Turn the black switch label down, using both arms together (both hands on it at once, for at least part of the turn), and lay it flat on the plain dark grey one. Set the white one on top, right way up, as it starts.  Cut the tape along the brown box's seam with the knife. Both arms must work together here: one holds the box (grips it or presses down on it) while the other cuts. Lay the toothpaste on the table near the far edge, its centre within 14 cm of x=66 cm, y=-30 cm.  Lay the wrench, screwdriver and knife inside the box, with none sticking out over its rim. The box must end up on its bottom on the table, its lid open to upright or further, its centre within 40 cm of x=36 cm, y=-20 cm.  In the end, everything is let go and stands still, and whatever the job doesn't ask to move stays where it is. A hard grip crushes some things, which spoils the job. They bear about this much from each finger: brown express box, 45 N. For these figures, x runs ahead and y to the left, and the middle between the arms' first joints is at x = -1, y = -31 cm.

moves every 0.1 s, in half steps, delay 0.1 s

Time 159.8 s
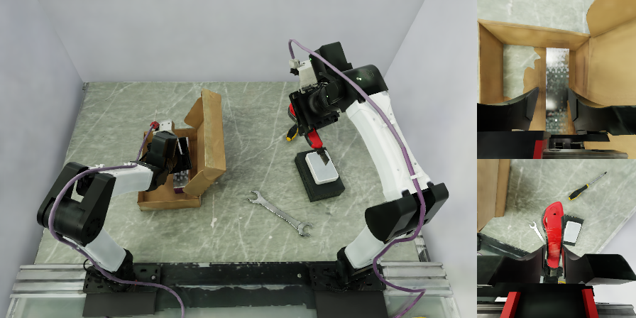C559 R543668379477587544588499548034 L449730389508566575598483504066

L505518484
L505518484
L505518484
L504516486
L502508492
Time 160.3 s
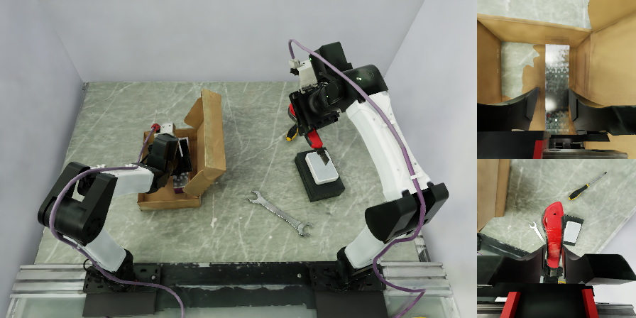C559 R543668379477587544588499548034 L450732387508566574599484503066

hold
hold
hold
hold
L500500500500500500464
